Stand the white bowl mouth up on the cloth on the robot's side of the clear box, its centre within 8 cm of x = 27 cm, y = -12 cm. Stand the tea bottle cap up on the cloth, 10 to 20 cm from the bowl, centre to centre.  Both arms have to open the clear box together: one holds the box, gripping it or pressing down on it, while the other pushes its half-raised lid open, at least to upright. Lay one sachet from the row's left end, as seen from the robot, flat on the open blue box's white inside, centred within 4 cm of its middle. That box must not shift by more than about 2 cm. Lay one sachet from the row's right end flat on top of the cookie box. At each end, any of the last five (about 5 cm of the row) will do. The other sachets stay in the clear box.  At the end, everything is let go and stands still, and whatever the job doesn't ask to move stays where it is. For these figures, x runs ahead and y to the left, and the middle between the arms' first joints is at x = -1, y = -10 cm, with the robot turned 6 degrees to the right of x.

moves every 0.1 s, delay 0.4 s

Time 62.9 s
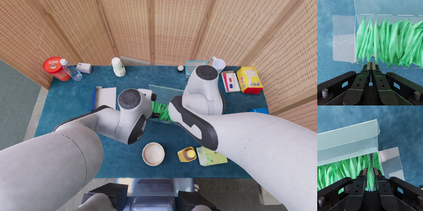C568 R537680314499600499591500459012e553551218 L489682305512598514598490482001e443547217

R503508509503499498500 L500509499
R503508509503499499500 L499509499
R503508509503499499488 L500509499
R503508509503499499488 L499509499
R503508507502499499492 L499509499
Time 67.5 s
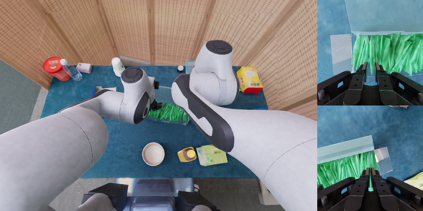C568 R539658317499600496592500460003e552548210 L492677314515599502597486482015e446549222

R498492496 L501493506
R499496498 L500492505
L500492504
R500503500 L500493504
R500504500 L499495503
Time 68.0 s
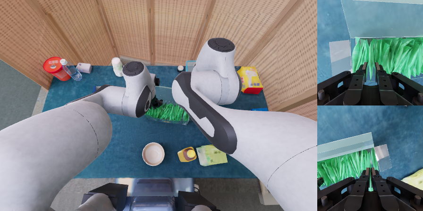C568 R538656316498600495592500460003e552547209 L493677316515599499597485482015e448551225

R500503500 L499498501
R500503500
R500503500
R500503500
R500503500
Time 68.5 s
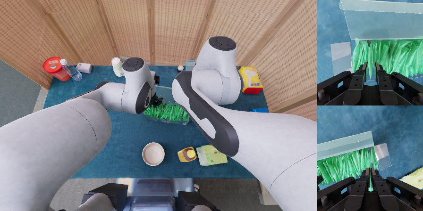C568 R538654315498600495592500460003e552547208 L493675318515599498597484482015e448551225

R500502500
hold
hold
hold
hold
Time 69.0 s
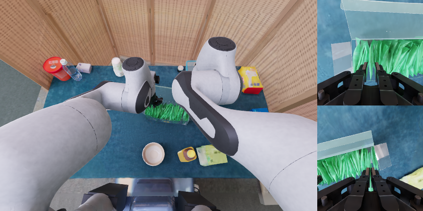C568 R538655315498600495592500460003e552547208 L493676318515599497597485483015e448551226

R505497499 L501502500
R511495497 L501505501
R524491492501501501497 L502509501500499500500
R536488487502503501497 L502514502
R532488486503503501497 L502513503
R536490484505505502497 L503512504
R537493483508507504497 L504511505
R537496484509507504497 L505510505502500499500
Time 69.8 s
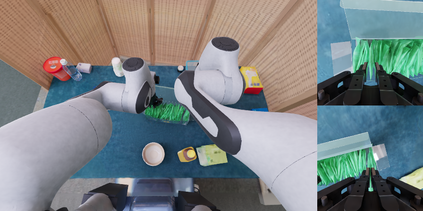C568 R541655315497600495591501460003e553547207 L493677317515599496597484483015e448551226

R542501484512510505497 L505509504
R543504484514512506497 L505509504
R538505486513512506497 L505509504
R540507485513512506497 L505508503
R540507485514513506497 L505509503
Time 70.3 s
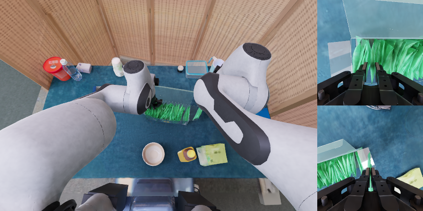C568 R555653311492600501588507453003e554545201 L493681317515599495598484485015e449553228

R537505487513512506497 L504510503
R539506486514512506497 L504510503
R540505487514513506497 L503509503
R537505488513512506497 L503509503
R539505487513512506497 L503509503502500501485
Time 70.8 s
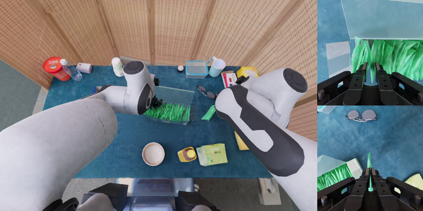C568 R571657308485597518578523442003e555544194 L493681317516599496597484485015e450553228

R540506488514513506497 L503509502502500501485
R537505489513512505497 L502508502501500501488
R538506489513512505497 L499507501501500501495
R540507490513513506497 L499507500
R537507493511512505497 L499507500
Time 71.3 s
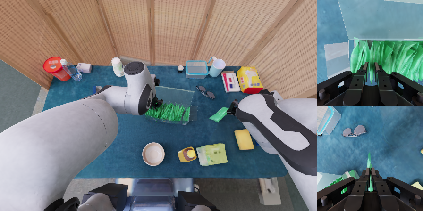C568 R585660305480592534566538436003e557543192 L494682317516599496597483484012e450553228

R540510493511512505497 L499507500
R542511494512512506497 L499507500
R539511495511511505497 L499507500
R542510496512511506497 L499506500
R545509498513512508497 L498506500
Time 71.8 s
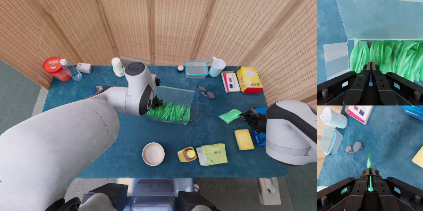C568 R601662300479582554549556434003e560543191 L494682318516599497597483484001e450553229

R542507500512511507497 L498505500
R545508500512511507497 L498502500
R547509500513511507497 L497500499
R543509501512510507497 L497499499
R546511499513511507497 L496495499
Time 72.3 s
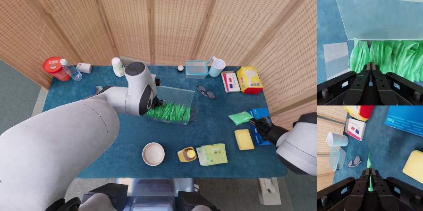C568 R613666296483572567535568435003e564544195 L494682318516599497597483484001e450553229

R547512499513512507497 L496492499
R544511499512511506497 L495490499
R545514499510509506497 L494486498
R547517499509508505497 L494482498
R545517500508507504497 L493480498
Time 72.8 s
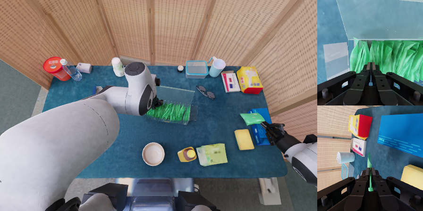C568 R630669293490558581516581444003e571547201 L494682318516599497597483484001e450553229

R544523500506505503497 L492475498
R542529500504503502497 L492471497
R533530502503501501497 L492467495
R525529504 L492465494
R515523506 L491464493
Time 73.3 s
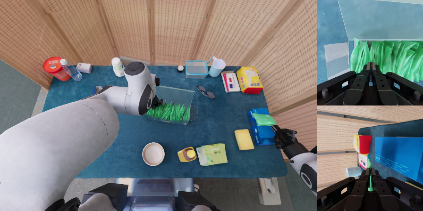C568 R645674290497547588503588453003e579552209 L494681318516599498597484484001e450553228

R509516507 L491464493
R506508507 L491464492
R505503506 L491465492498498501499
R504500505 L491465492498498501499
R504500505 L490465492498498502499
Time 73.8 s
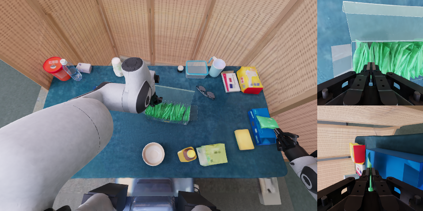C568 R654683288499545589501590455003e587558217 L493676319517599499597483482001e448551226

R503501504 L490464492498498502499
R503501502 L490464492498498502499
R502501501 L491468492498498502499
L491470492499498502499
L491472492499498502499
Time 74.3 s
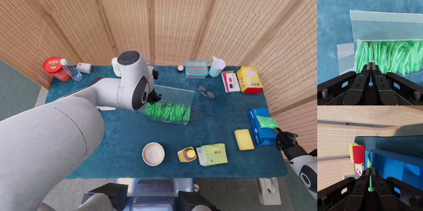C568 R655684289498544590501590456003e589560218 L492668319517598498597483482001e445549223

L490474492498498502499
L490474491498498502499
L490475492498498502499
R498500500 L490475492499498502499
R498500500 L490475492499498502499
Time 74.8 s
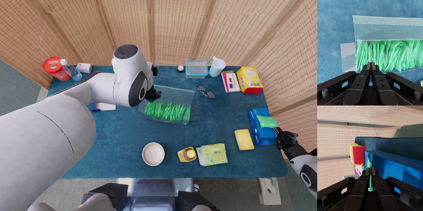C568 R656685290498544590501590456003e589561219 L492662320517598499597483482001e443548221

L491478491498498503499
L491480491498498503499
L491483491498498502499
L491484492499498502499
L491485492499498502499
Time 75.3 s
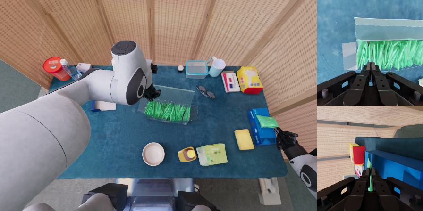C568 R656685290498544590502590456003e589561219 L491659320518598499597482482001e442548219

L491485492499498502499
L493486492
L495489494
L497495495
L499500496
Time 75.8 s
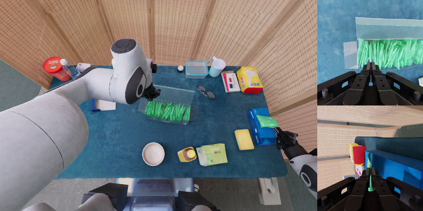C568 R656685290498544590502590456003e589561219 L490658319517599498597483483001e441547219

L499504497
L500505498
L500504500
L501502502
L501500503
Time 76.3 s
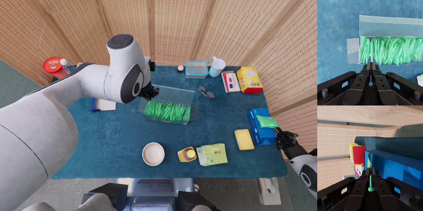C568 R656685290498544590502590456003e589561219 L489653318516599498597484484001e439546216

L501500504
L501500504
L501500504
L501500503
L501501502
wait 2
